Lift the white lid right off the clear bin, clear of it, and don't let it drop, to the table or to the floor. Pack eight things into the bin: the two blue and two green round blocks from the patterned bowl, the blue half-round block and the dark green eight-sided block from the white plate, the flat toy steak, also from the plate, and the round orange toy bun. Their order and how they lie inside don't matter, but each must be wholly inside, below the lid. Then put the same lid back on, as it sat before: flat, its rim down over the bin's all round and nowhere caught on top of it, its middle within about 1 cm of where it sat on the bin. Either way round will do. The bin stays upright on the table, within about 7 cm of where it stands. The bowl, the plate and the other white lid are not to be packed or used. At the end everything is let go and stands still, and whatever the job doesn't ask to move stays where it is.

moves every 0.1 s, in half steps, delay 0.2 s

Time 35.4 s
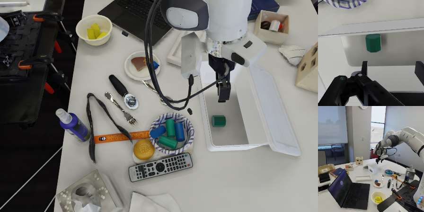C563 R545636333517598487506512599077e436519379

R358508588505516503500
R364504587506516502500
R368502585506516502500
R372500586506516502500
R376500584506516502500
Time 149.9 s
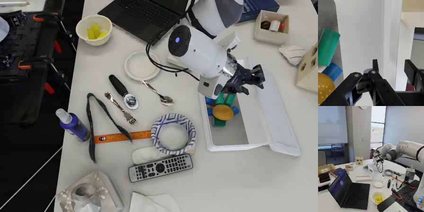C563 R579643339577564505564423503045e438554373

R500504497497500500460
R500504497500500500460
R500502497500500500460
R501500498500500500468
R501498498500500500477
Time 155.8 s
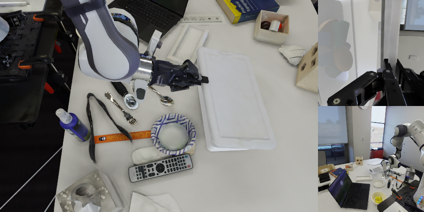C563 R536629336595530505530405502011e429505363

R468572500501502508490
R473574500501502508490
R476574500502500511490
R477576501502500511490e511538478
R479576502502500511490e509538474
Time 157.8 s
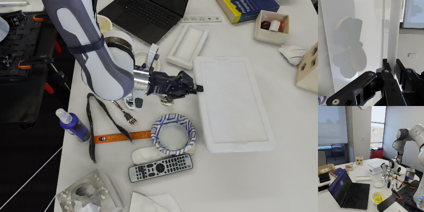C563 R535640335596527503527404502014e430514353

R472540505502498514490
R468542504502498514490e495506479
R460542504502498514490e491504474
R460540504501496513490
R466536503502496511490
R469532505502498511490
R471530506502498511490
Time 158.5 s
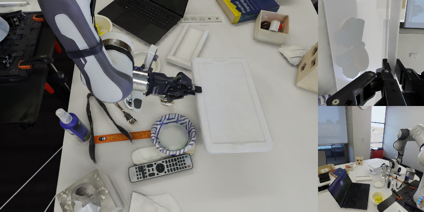C563 R534642335596528503528404501014e429514350

R473530507502498511490
R473528507502498511490
R473526507500498510490
R478522507501498508490
R480520508501498508490
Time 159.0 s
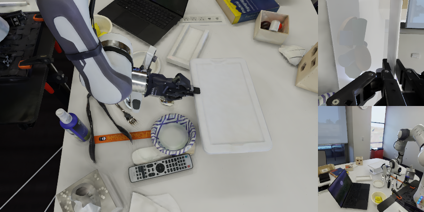C563 R532643335596529503529404502014e429514350

R481518506503498507490
R481518506503498507490
R488516506503498507490
R497514508501498506490
R506510509
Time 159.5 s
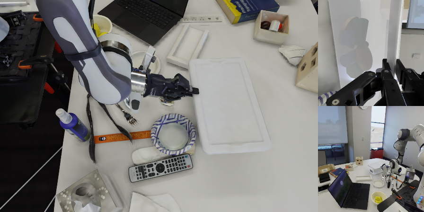C563 R532644335595530503530405502014e429514349

R511508508
R514508508e498506486
R520506510e497508483
R524502507
R525502506
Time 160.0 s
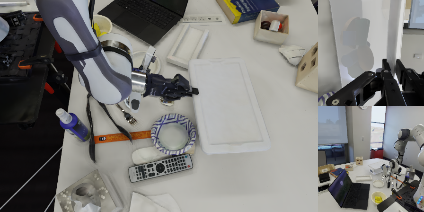C563 R532644335595532503531405501015e429514349

R524502505
R521504505
R519504504
R519504504
R517504504
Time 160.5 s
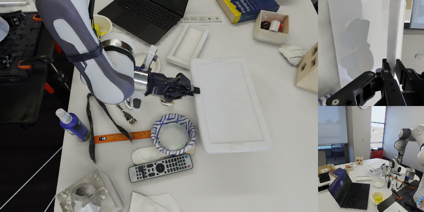C563 R533644336595533503533405501015e428514347

R510504503
R506504502
R502504501
hold
hold
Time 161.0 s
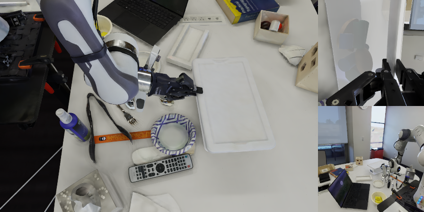C563 R535644336595532504532405502015e429515347

hold
R493502503
R488502503
R488502503
R488502503
R488502503
R488502503
R488502503
R488502503
R488502503
R488502503
R486500502
R482500502
R482500502
R482500502
R482500502502500501530e488494482
R484498501502500501530e486494478
R484498501500500500529
R492490497500500497521
R485476494498500496512
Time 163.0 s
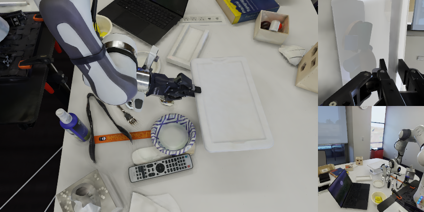C563 R533646337594534505534406501028e428516346

R477462494499500494500
R466446493497500493500e468452480
R457432494497500493500e461438479
R466398493499502492500
R477372494499502492500
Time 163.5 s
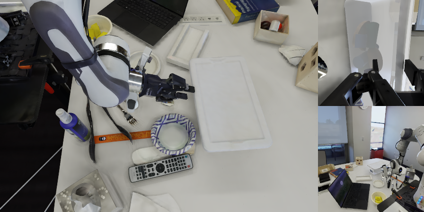C563 R527647337593536505536407501045e426513343

R491356496499500492500
R496354499497500493500
R497390500
R497424500
R498454499
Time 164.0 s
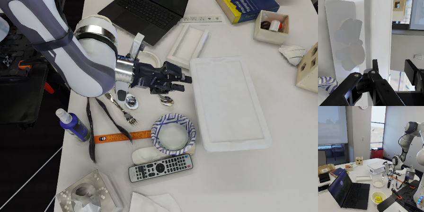C563 R523631336594534504534406502045e419501342

R501470496
R505476493
R507474493
R509474494
R506478495
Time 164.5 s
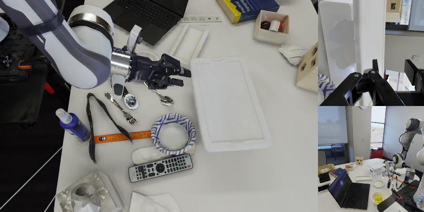C563 R522626337594534504534406503045e416496344

R504488498
R500496500
hold
hold
hold
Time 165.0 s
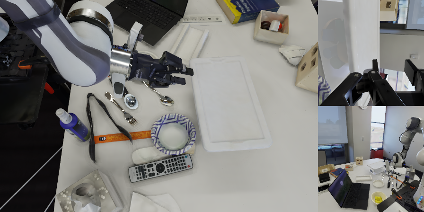C563 R523623336594533504533406501045e415495345

hold
hold
hold
hold
hold
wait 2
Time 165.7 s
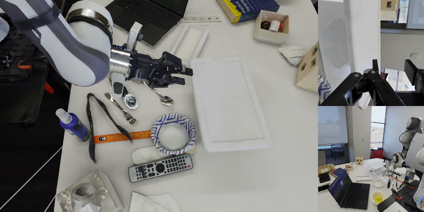C563 R522623336594533504533406501045e415494345

hold
hold
hold
hold
hold
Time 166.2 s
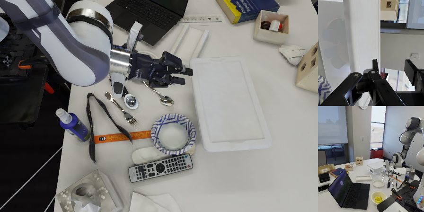C563 R522623336594533504533406501045e415494345

done
